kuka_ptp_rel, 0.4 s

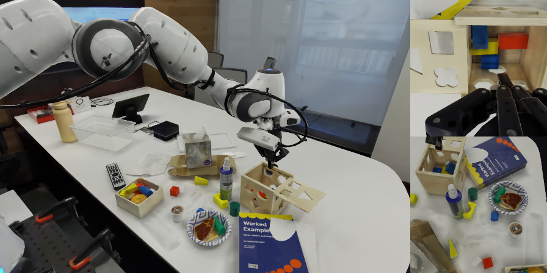R joints -17 63 -7 -65 9 137 -20, 747 -297 192, 14 -6 -99, 13 99 -4, 0. Camera 39 -579 669, 69 57 -44, 63 -77 -1

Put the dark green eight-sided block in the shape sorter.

PTP_REL {A1 -2.72, A2 -8.28, A3 4.10, A4 -16.16, A5 0.42, A6 8.82, A7 -12.23}
GRIP(47.2)
